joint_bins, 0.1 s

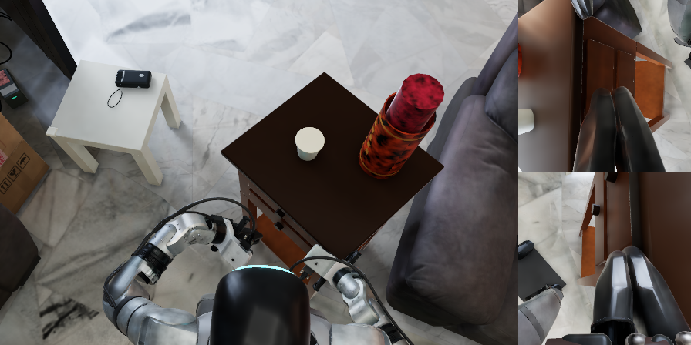R joints 13 -36 26 -23 -7 28 16, 223 -128 736, 65 33 -69, 71 -58 39, 0. L joints -26 43 -38 4 23 -30 -47, 239 24 786, 11 -74 -66, -58 49 -65, 0. Camera -31 7 1780, 40 2 -92, 5 -100 0

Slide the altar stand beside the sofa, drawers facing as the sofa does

127 128 127 130 128 128 128 0 128 128 128 128 128 128 128 0
